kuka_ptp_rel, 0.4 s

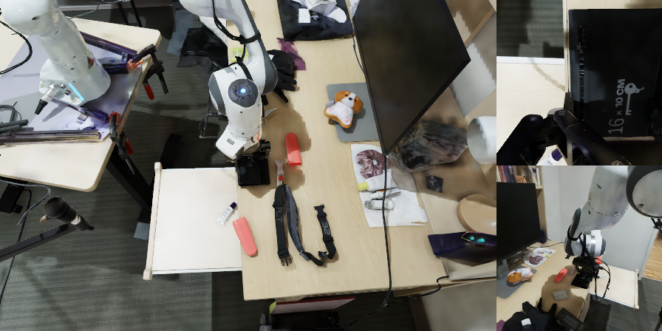R joints 27 53 -39 -113 61 146 22, 556 -149 10, 3 1 -100, 97 25 3, 67. Camera 638 -613 919, -8 44 -89, 98 18 0

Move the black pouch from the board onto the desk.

PTP_REL {A1 -0.14, A2 -0.04, A3 0.09, A4 0.01, A5 0.01, A6 -0.03, A7 -0.17}
GRIP(33.1)
